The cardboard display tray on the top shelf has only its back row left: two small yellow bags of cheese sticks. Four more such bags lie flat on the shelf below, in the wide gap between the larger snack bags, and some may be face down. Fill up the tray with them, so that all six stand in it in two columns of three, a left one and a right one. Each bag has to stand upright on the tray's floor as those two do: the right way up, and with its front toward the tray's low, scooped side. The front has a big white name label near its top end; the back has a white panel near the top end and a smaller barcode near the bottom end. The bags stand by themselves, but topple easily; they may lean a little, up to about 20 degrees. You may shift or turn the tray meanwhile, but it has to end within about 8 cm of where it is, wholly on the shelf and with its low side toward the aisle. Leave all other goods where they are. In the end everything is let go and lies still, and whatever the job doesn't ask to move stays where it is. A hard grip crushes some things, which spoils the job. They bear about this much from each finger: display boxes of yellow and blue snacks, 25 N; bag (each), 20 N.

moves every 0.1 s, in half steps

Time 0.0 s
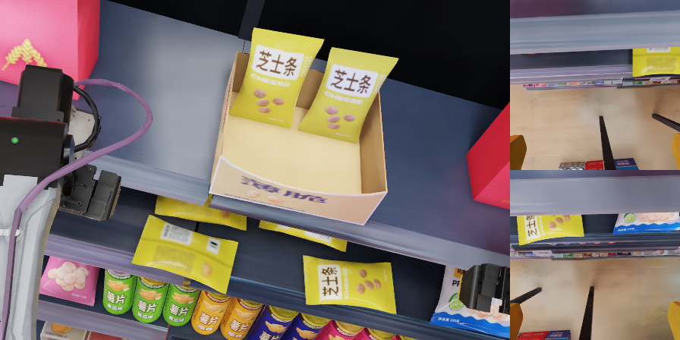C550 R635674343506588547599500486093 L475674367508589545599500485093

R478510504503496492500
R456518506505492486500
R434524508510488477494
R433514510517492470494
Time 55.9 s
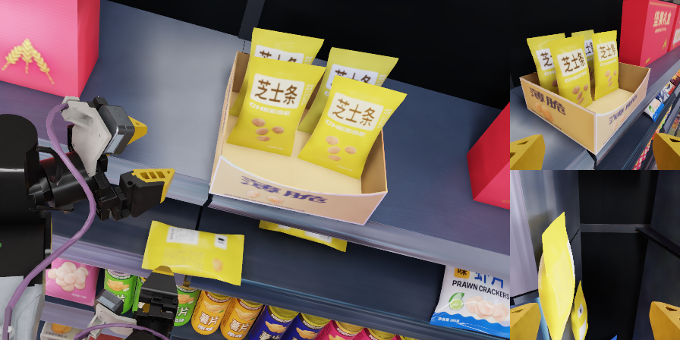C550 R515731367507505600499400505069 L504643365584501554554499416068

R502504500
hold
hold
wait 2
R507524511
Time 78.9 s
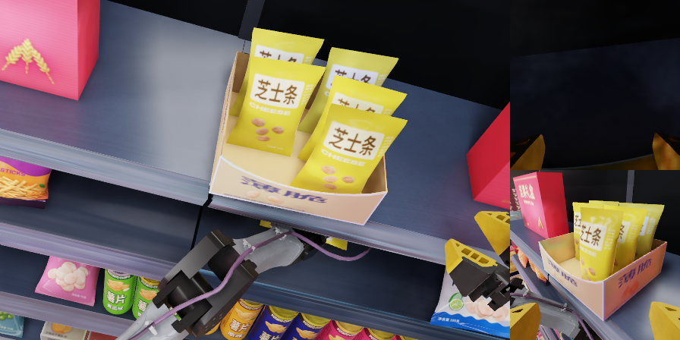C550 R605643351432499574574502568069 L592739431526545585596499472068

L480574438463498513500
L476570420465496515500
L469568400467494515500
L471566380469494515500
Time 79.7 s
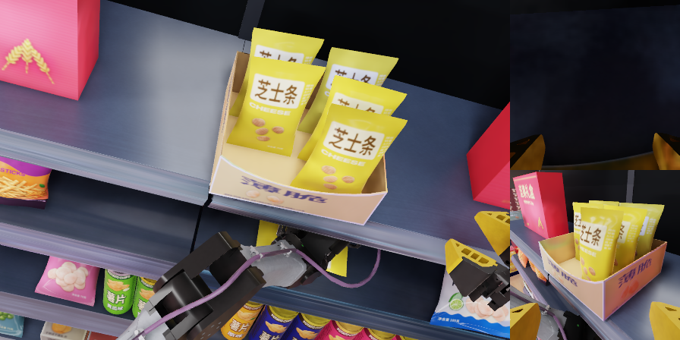C550 R605643351432499574574502568069 L588740412521552583597497477068

L476560376481494512500
L475558384483494512500
L475556400483496512500
L476556412483496512500
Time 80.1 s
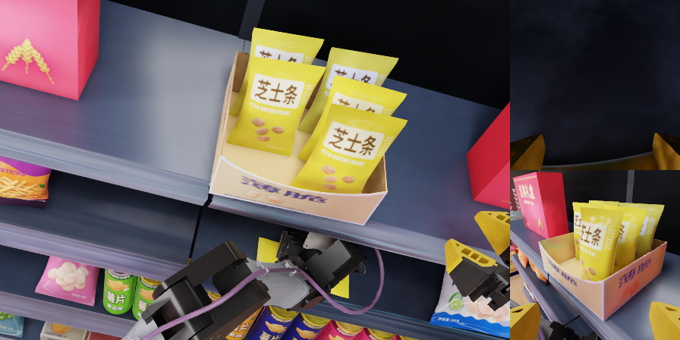C550 R605643351432499574574502568069 L587740402518553583598497480068

L478522432499498508500
L477492444515498507500
L481454452528500503500
L485420463538500500500
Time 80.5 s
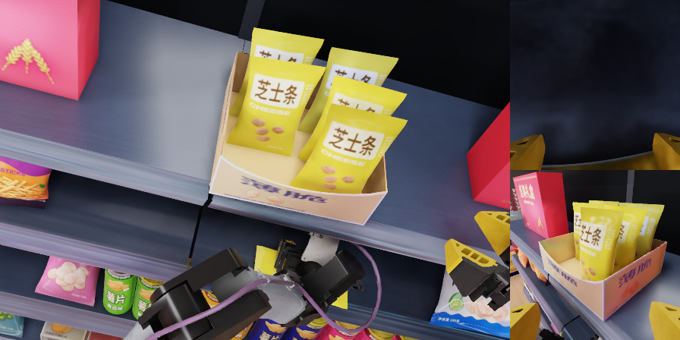C550 R605643351432499574574501568069 L586739396519547586598499480068

L491422447544498500500
L497424428548498498500
L503428419548496494500
L504426413549496491500
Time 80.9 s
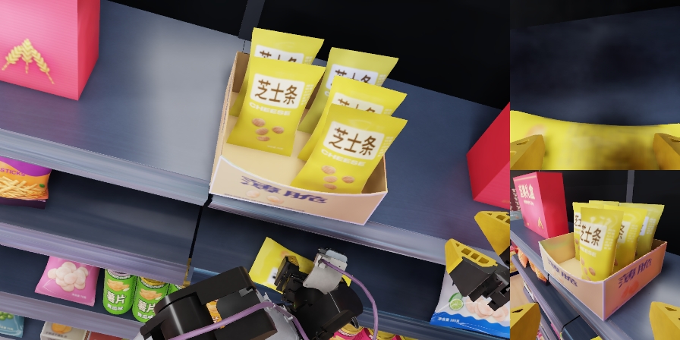C550 R605643351432499574574501568069 L587737385520532593597508476068

L500422416551492487500
L495428420549490487500
L490444419540490494500
L485470421528490503500
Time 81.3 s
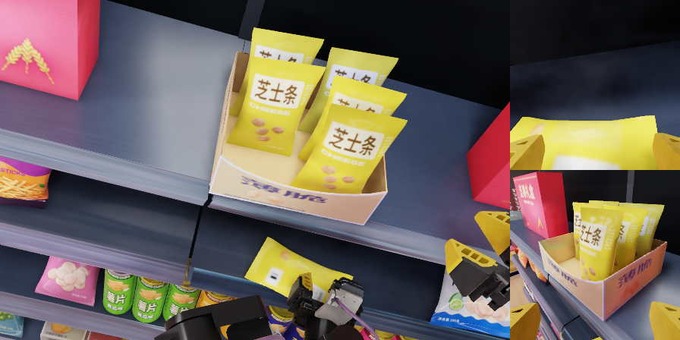C550 R605643351432499574574501568069 L590728372523511597597510476068

L479492428519490510500
L478502438513490513500
L477506450509492513500
L477510466505492510500
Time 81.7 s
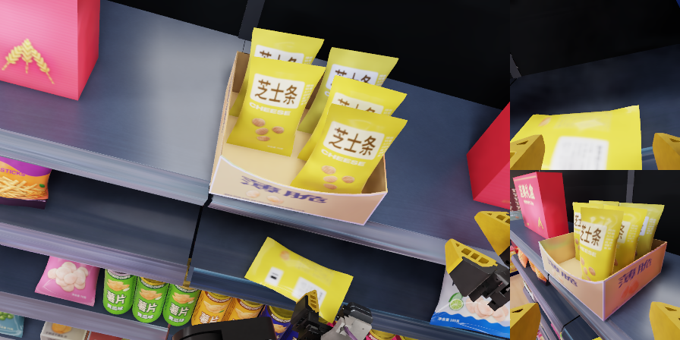C550 R605643351432499574574501568069 L591726363521505598596516478068

L477518472505494514500
L477522474503494516500
L479528472504496520500
L481528470504496520500
